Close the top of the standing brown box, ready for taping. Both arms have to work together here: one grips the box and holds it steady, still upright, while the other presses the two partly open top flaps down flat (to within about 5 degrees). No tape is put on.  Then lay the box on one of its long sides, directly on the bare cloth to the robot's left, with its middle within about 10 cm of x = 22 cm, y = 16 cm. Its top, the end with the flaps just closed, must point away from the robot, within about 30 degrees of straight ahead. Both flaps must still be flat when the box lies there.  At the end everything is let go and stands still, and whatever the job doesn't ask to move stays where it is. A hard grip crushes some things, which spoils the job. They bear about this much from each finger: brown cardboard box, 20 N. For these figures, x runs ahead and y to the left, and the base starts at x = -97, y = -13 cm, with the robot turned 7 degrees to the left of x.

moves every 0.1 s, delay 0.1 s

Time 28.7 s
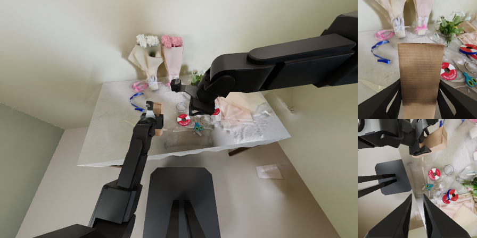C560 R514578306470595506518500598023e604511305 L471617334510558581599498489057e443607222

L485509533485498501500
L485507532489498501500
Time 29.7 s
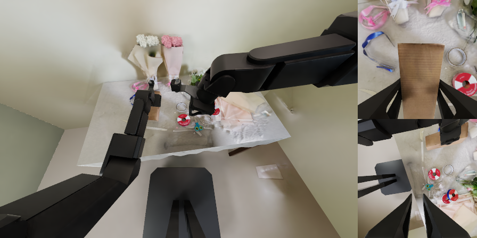C560 R514578306470595506518500598023e604511305 L464627358504589546600500491057e442599262

L490530523479497500500
L494527522480498500500
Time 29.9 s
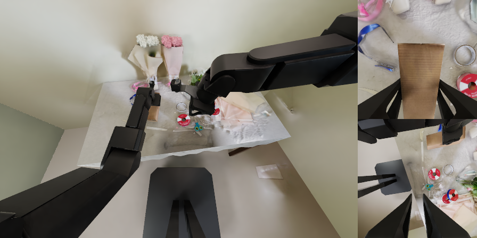C560 R514578306470595506518500598023e604511305 L461632362501594533600501493057e442596270

L499520510487499499500
L503521501489499499500
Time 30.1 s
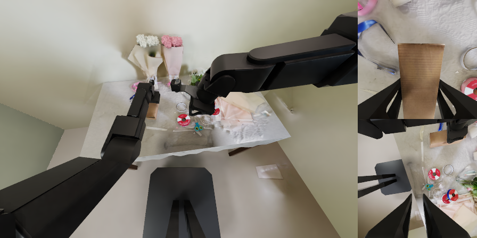C560 R514578306470595506518500598023e604511305 L459636366499597524600502494057e442592276

L507522497489499498500
L508514500492499498500
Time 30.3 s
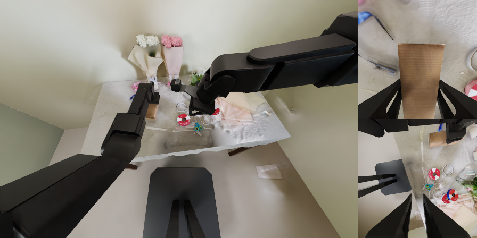C560 R514578306470595506518500598023e604511305 L457641364498599516600502495057e442590278

L513508504498500497500
L514509504500501497500
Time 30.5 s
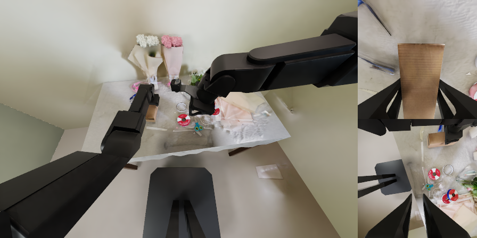C560 R514578306470595506518500598023e604511305 L457642364498599515600502496057e442590280

L513509501
L512507502
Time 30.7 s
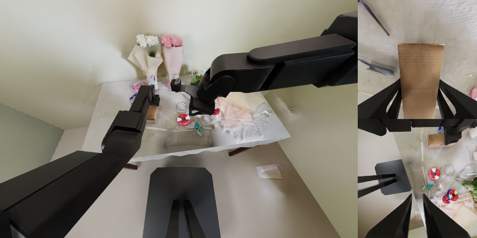C560 R514578306470595506518500598023e604511305 L457645364498599513600502496057e442589280

L513505504
L514505503
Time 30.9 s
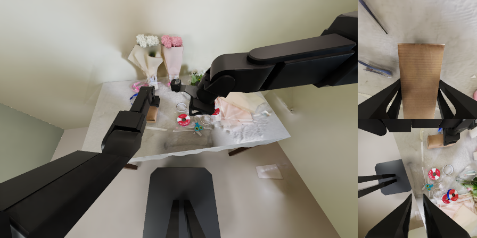C560 R514578306470595506518500598023e604511305 L457647364498599514600502496057e442589280

L514504503
L514503504
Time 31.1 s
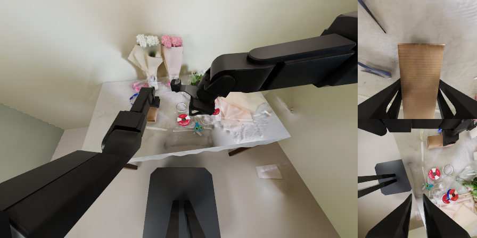C560 R514578306470595506518500598023e604511305 L457648363498599514600502496057e443589280

L513503504
L514504504
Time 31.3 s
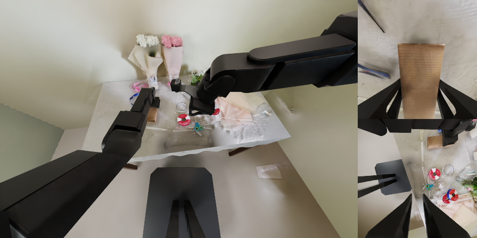C560 R514578306470595506518500598023e604511305 L457649364498599514600502496057e443589281

L514503502
L515502501
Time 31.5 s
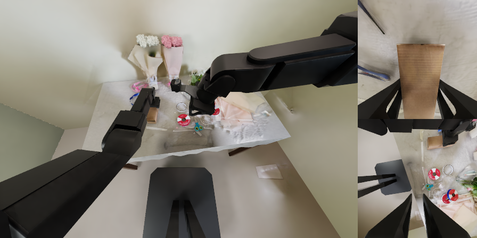C560 R514578306470595506518500598023e604511305 L457649365498599515600502496057e443589281

L515501500
L514501500
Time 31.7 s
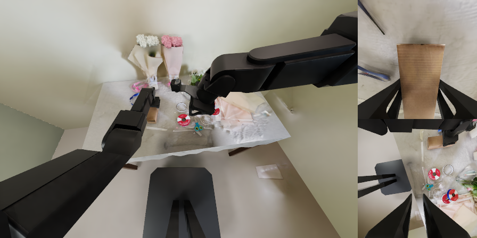C560 R514578306470595506518500598023e604511305 L457649365498599515600502496057e443589281

L515501500
L515501500
L512501500
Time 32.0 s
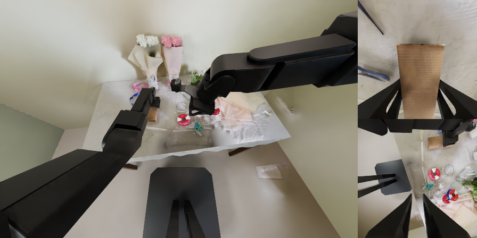C560 R514578306470595506518500598023e604511305 L459650365499599514600501496057e444589281

L507501500
L503501500
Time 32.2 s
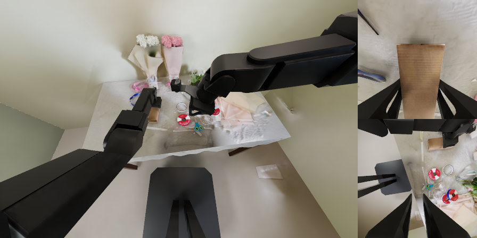C560 R514578306470595506518500598023e604511305 L460650365500599514600501495057e444589281

L503501500
L503501500
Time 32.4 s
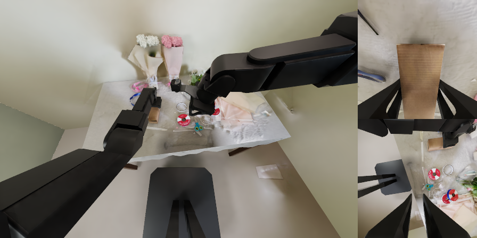C560 R514578306470595506518500598023e604511305 L460650365500599514600501495057e444588282

L502501500
hold
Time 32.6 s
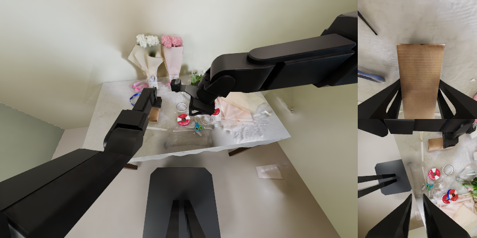C560 R514578306470595506518500598023e604511305 L460650365500599514600500495057e444588282

hold
hold
L501501500500500500529
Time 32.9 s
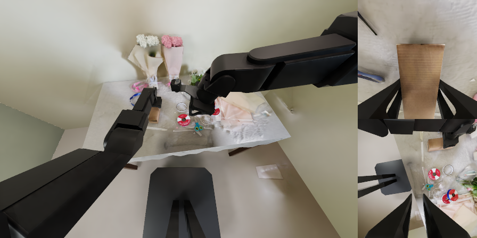C560 R514578306470595506518500598023e604511305 L461650365500599514600500495057e444588282

L501500500500500500529
L499499501501500500518
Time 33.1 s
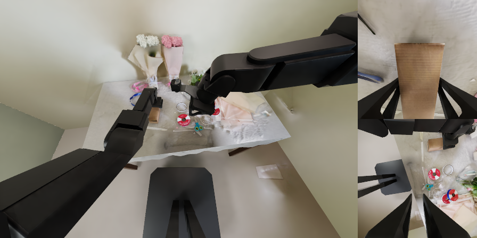C560 R514578306470595506518500598023e604511305 L462650364501599513600500495083e445588282

L497498502
L496498502
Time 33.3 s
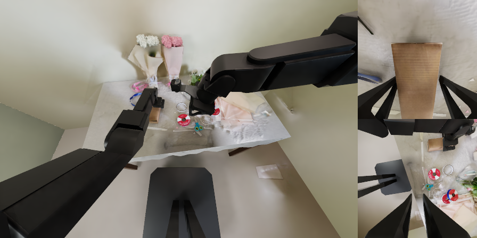C560 R514578306470595506518500598023e604511305 L462650364501599514600500495085e445588282

L496498501
L496498501
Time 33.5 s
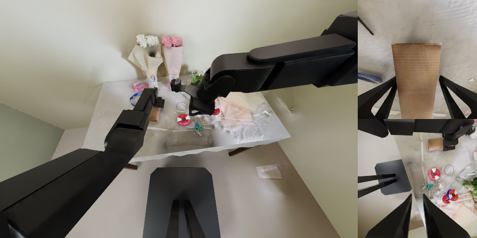C560 R514578306470595506518500598023e604511305 L462650365501599514600500495085e445588282

L498492500
L498487499
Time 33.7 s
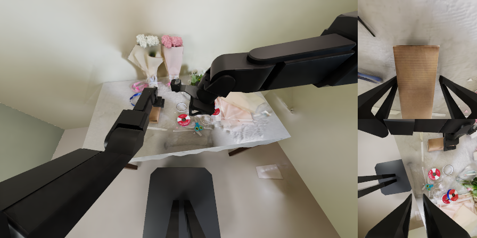C560 R514578306470595506518500598023e604511305 L462649365501599514600500494085e445589282

L498472500
L496461500
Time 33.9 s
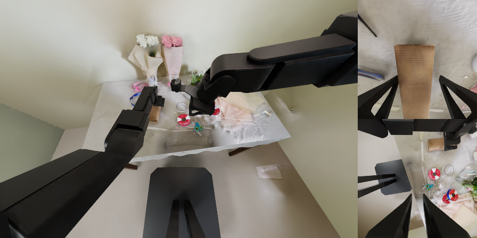C560 R514578306470595506518500598023e604511305 L463644364501599512600499494085e445589281

L494454498507499500500
L492454494512499500500
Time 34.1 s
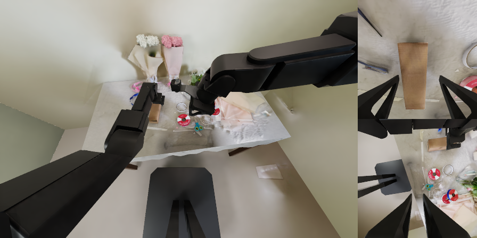C560 R514578306470595506518500598023e604511305 L463635364502599515600499494085e444591279

L492466489512499500500
L492475489510499500500
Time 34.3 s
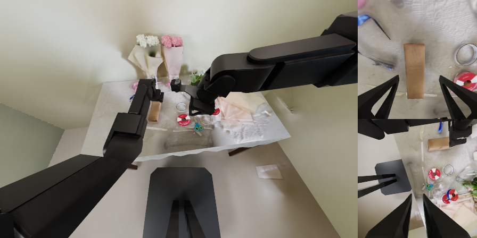C560 R514578306470595506518500598023e604511305 L463628362503597523600499493085e443593275

L492485495506499500500
L490493499503498501500
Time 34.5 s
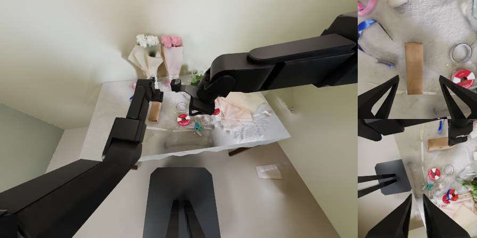C560 R514578306470595506518500598023e604511305 L464625360503596528600499493085e443595272

L490499500
L491501500
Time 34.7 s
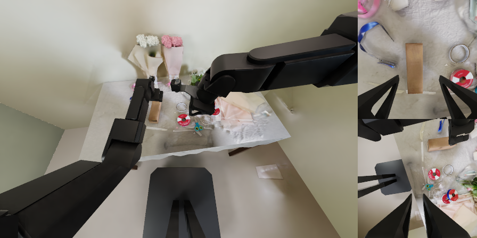C560 R514578306470595506518500598023e604511305 L464624360503596528600499493085e442595271

L491501500
L491501499
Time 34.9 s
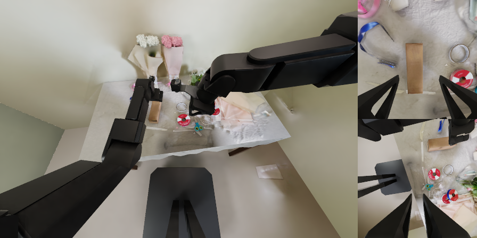C560 R514578306470595506518500598023e604511305 L463624360503596528600499493085e442595271

L492501499
L496501499
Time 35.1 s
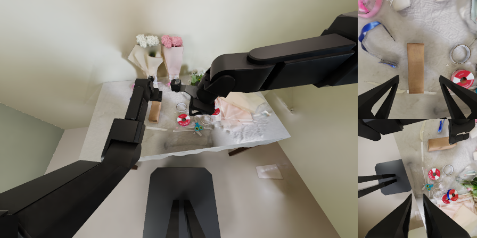C560 R514578306470595506518500598023e604511305 L462624360503596528600499494085e442595271

hold
Le496499501
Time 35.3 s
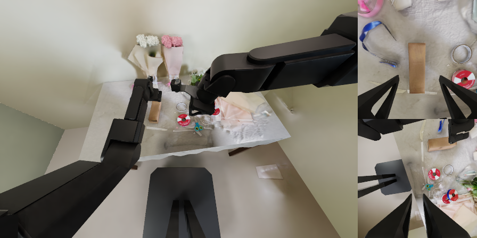C560 R514578306470595506518500598023e604511305 L461624360502596528600499494085e442595271

Le496499501
hold
